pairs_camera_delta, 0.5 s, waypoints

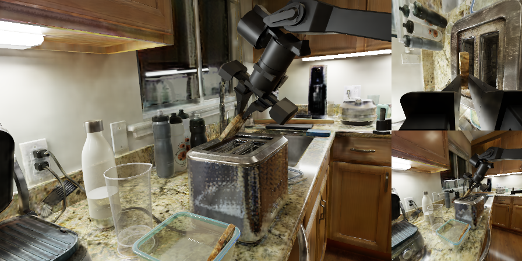R 113 -40 603, -29 65 70, 68 66 -33, 10. Camera 355, -6 -98 -19

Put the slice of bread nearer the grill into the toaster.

position x=-3 y=+17 z=+9 rotation rx=-1.7 ry=+0.9 rz=-1.9 grip=-1
